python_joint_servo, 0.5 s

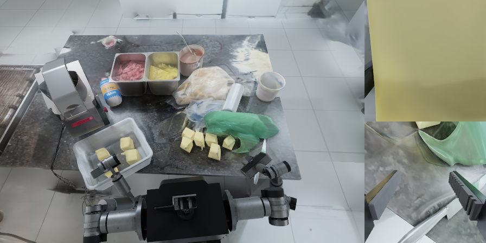R joints 115 -60 -73 -139 44 130 -18, 317 -399 117, 56 1 -83, 48 -82 31, 53. L joints -105 -114 84 -131 38 115 1, 378 464 38, 34 20 -92, 49 -87 -1, 71. Camera -150 2 1313, 55 -2 -83, -9 -100 -3
right.servo_j([2.007, -1.046, -1.270, -2.427, 0.763, 2.265, -0.322])
right.gripper.move(0.053)
left.servo_j([-1.829, -1.985, 1.473, -2.280, 0.666, 2.000, 0.009])
left.gripper.move(0.071)

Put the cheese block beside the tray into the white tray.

right.gripper.move(0.052)
left.servo_j([-1.820, -1.989, 1.478, -2.288, 0.669, 1.990, 0.009])
left.gripper.move(0.092)
